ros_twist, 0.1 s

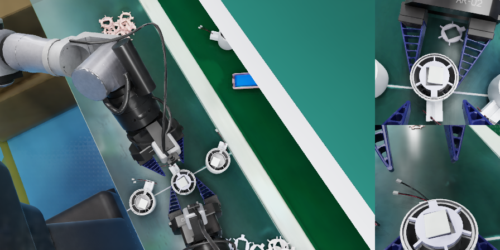R 290 11 37, 12 94 -31, 99 -13 1, 60. L 283 55 96, 8 -68 -73, -99 -12 0, 51. Camera 265 -53 745, 15 27 -95, 88 -48 0

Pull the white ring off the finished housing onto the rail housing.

right_twist: {linear: {x: 0.000, y: 0.000, z: 0.000}, angular: {x: 0.00, y: 0.00, z: 0.00}}
right_gripper: {position: 0.049}
left_twist: {linear: {x: 0.000, y: 0.000, z: 0.000}, angular: {x: 0.00, y: 0.00, z: 0.00}}
left_gripper: {position: 0.051}
